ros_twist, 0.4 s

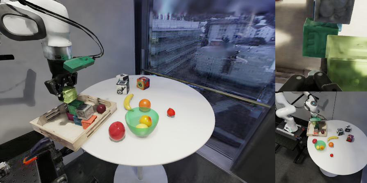R 335 121 169, -10 11 -99, -85 -53 2, 53. Camera 260 -417 429, 60 64 -48, 72 -69 -1

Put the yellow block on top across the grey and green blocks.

twist: {linear: {x: 0.000, y: 0.000, z: 0.000}, angular: {x: -0.01, y: 0.00, z: 0.01}}
gripper: {position: 0.014}
